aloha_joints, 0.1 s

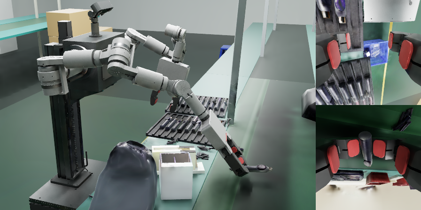R joints 5 99 -48 -34 -66 -35 35, 812 -239 47, 60 13 -79, -19 98 1, 3. L joints -148 -70 144 -115 -87 123 2, 255 314 77, -25 0 -97, -96 7 25, 106. Camera 935 -1681 852, -32 88 -34, 94 34 0
[-2.581, -1.221, 2.521, -2.016, -1.510, 2.148, 0.033, 1.00, 0.085, 1.726, -0.842, -0.600, -1.158, -0.618, 0.614, 0.03]

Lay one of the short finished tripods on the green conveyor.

[-2.546, -1.220, 2.538, -2.029, -1.467, 2.132, 0.042, 1.00, 0.068, 1.733, -0.865, -0.608, -1.181, -0.593, 0.654, 0.00]
